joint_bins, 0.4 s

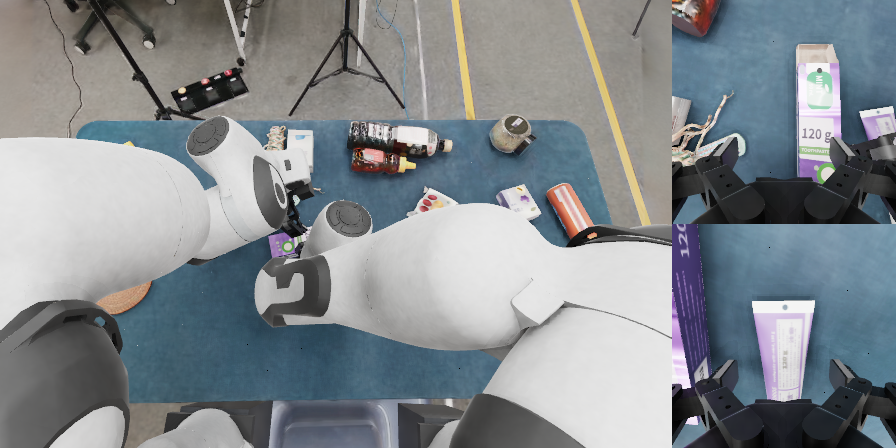R joints 26 20 17 -144 36 166 27, 329 77 24, -11 24 -97, -91 -42 -1, 85. L joints -9 10 -6 -143 -39 158 49, 475 104 100, 8 -29 -95, -96 -27 0, 85. Camera 159 12 831, 37 1 -93, 4 -100 1

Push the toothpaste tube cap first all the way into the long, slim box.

128 128 128 128 128 128 128 135 128 128 128 128 128 129 128 255
